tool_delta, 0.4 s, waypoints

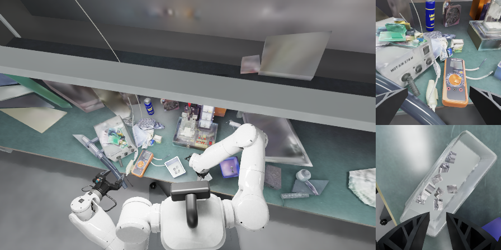R 84 1203 309, 15 99 4, 43 -10 90, 21. L -439 1061 274, 24 58 78, 96 -1 -29, 90. Camera 1273, -2 87 49, 100 2 0

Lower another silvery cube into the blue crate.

R504500548500500498499
